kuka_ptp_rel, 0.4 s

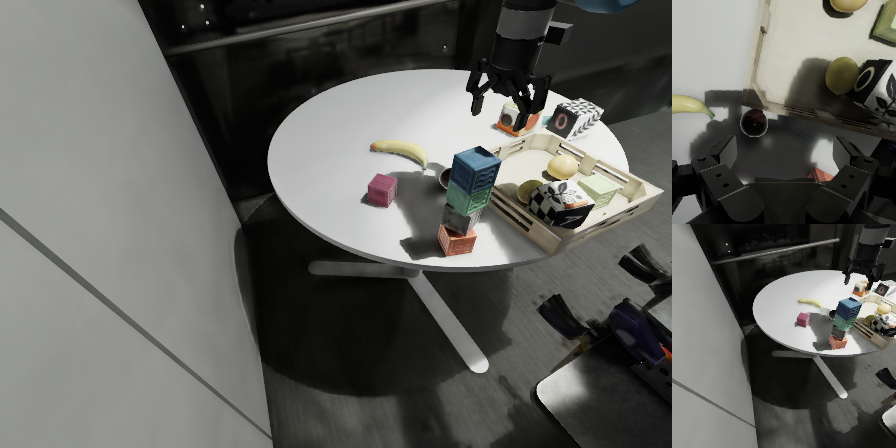R joints -191 -74 104 -120 -90 67, 570 29 190, 0 0 -100, -98 -21 0, 85. Camera 151 544 533, 66 -23 -71, -42 -90 -9

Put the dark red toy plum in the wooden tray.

PTP_REL {A1 2.24, A2 7.53, A3 -1.76, A4 -5.97, A5 -0.08, A6 8.48}
